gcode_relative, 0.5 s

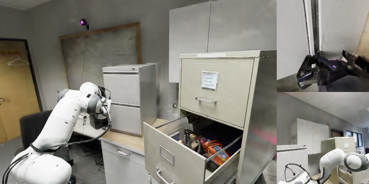R 771 410 269, 88 15 -45, -44 -8 -90, 88. Camera -150 -576 768, 80 55 -25, 56 -83 -4

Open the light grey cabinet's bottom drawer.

G91 G1 X-28.4 Y-4.6 Z-2.8 A0.0 B0.1 C0.1 S87.6
